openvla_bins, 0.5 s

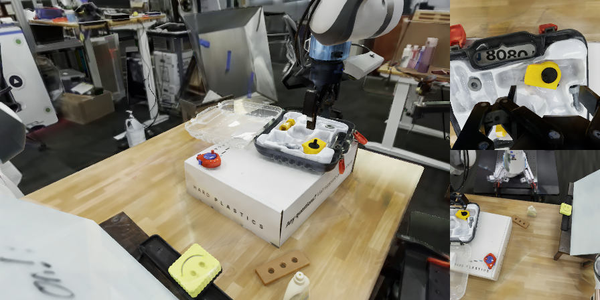R 243 -69 752, 3 87 50, -66 39 -64, 81. Camera 538, -3 -87 -50

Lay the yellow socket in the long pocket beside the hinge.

129 151 138 127 125 126 244
